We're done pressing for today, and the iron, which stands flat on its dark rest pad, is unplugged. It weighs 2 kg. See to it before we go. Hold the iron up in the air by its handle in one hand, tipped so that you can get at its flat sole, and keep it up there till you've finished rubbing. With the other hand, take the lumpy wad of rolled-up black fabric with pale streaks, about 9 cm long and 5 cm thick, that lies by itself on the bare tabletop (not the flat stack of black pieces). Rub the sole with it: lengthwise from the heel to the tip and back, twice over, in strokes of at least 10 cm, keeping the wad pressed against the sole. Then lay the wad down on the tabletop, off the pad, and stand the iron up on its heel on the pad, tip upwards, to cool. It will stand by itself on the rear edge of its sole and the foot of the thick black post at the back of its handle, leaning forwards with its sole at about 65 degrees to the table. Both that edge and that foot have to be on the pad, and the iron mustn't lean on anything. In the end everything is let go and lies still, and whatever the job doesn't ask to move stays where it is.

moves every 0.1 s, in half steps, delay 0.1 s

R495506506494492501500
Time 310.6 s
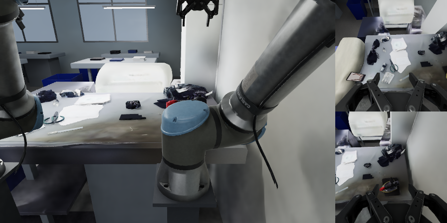C522 R527488452501587550600501497088 L345490456502587550600499497087

R491512511490486503500
R482520518479474506500
R477524524475468506500
R469534529467454509493
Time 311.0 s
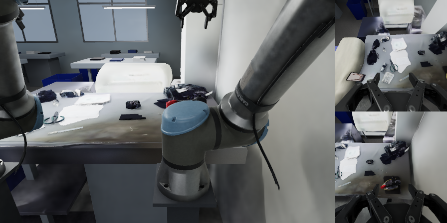C522 R525491454494591542600503508088 L345490456502587550600499497087

R465542533461448510493
R461552532455440512490
R461558532453438511500
R459566526452436513493
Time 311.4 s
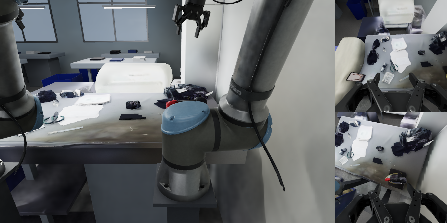C522 R519499460479597513591515538079 L345490456502587550600499497087

R460568522452438513495
R462572516452436513492
R462574514452436513500
R467578509452436513492
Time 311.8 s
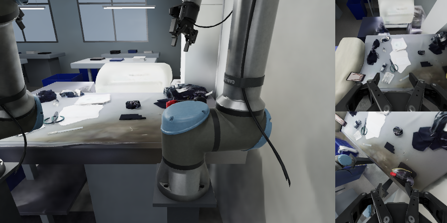C522 R511513464474591469565540564069 L345490456502587550600499497087

R467580505453436511500
R474582497453436511492
R476582496452436513500
R483586490452436513492
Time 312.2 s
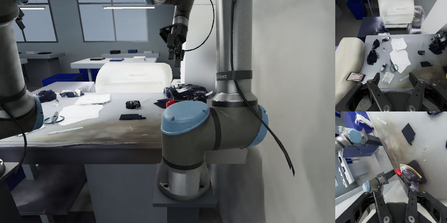C522 R506526464485578439538562569063 L345490456502587550600499497087

R485586488452436513500
R490588483453436511500
R494586481453436511500
R500582478455438512500
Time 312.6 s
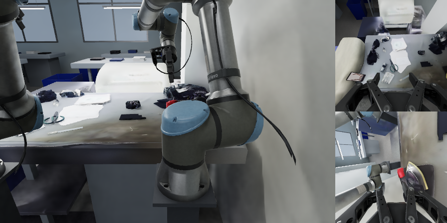C522 R504541461509555417506583556057 L345490456502587550600499497087

R507578475457442512500
R508564477463454508500
R508556479469460507500
R508538485477472506500
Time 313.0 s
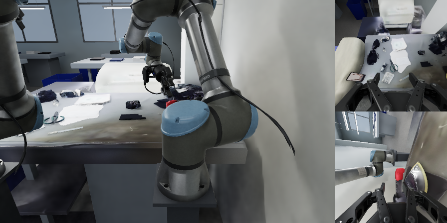C522 R505555457535535413485594531057 L345490456502587550600499497087

R505530488483478504500
R503514494492490501500
R500508498
hold
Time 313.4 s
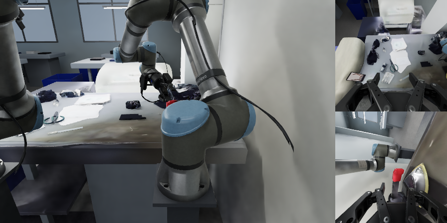C522 R506559455545527415480596520057 L345490456502587550600499497087

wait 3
R509510493
R518518486
R529528471
R534530463
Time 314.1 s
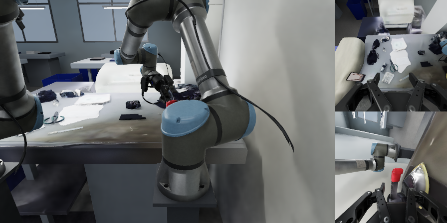C522 R508562453545527415481596520057 L345490456502587550600499497087

R533526455
R529518455
R522510460
R520508466
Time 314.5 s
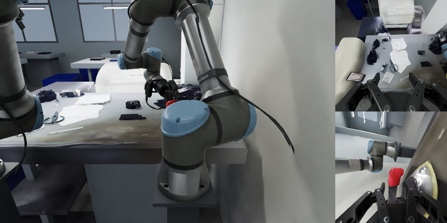C522 R513566446545527415481596520057 L345490456502587550600499497087

R512504481500498502460
R505502492500498502460
R500500500500500500460
R500500498502500500460
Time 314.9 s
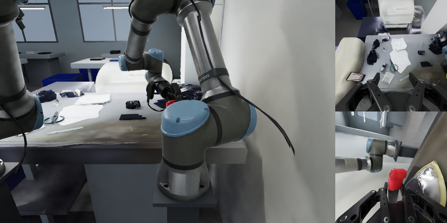C522 R515567443545527415480596520038 L345490456502587550600499497087

R500498498500500500464
R500498498500500500464
R500498500500500500464
hold
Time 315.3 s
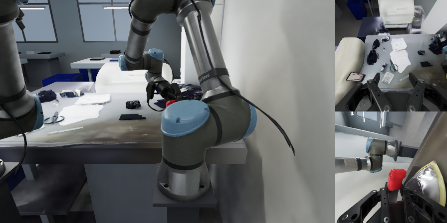C522 R515567442545528415480596520036 L345490456502587550600499497087

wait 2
R500492500 L515508510498506502500
R500486500 L530518519496510504500
R500480500 L555534536493520505500
R500480500 L570542545491524507500
R500468500 L591556557489532509500
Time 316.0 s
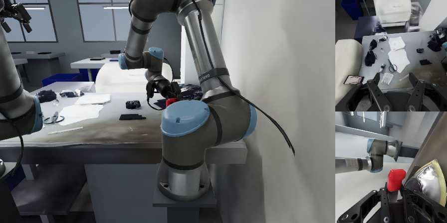C522 R515565442545528415480596520036 L351493460504588547599501489087

R500458500 L600564562489534509500
R500438502 L604572567489536509500
R498430502498500504490 L602574567489534509500
R496414504495496512490 L602576565489534511500
